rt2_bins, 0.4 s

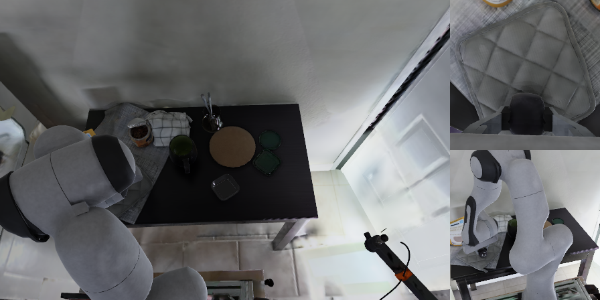R 385 223 50, -2 1 -100, 41 -91 -2, 35. Camera 1 -162 1105, 46 0 -89, 0 -100 0

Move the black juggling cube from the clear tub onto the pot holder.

0 128 128 128 128 129 128 149
